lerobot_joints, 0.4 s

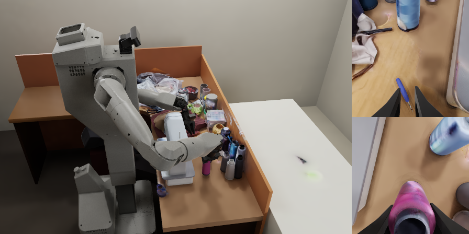R joints -62 -61 91 98 -12 -15 58, 496 -235 112, -8 35 -93, 97 24 0, 42. L joints 0 34 -25 -103 2 25 50, 474 72 84, 23 -75 -62, -95 -30 1, 17. Camera 115 -1531 1334, 13 82 -56, 99 -15 0
{"right_j1.pos": -62.4, "right_j2.pos": -60.7, "right_j3.pos": 91.1, "right_j4.pos": 98.2, "right_j5.pos": -11.8, "right_j6.pos": -14.6, "right_j7.pos": 58.2, "right_grip.pos": 46, "left_j1.pos": 0.0, "left_j2.pos": 33.8, "left_j3.pos": -24.7, "left_j4.pos": -103.2, "left_j5.pos": 2.3, "left_j6.pos": 24.8, "left_j7.pos": 49.9, "left_grip.pos": 19}

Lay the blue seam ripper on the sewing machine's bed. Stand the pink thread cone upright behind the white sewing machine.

{"right_j1.pos": -59.5, "right_j2.pos": -60.5, "right_j3.pos": 88.8, "right_j4.pos": 97.7, "right_j5.pos": -10.2, "right_j6.pos": -14.1, "right_j7.pos": 58.9, "right_grip.pos": 42, "left_j1.pos": -3.0, "left_j2.pos": 31.4, "left_j3.pos": -23.5, "left_j4.pos": -104.9, "left_j5.pos": 0.7, "left_j6.pos": 30.5, "left_j7.pos": 43.2, "left_grip.pos": 26}
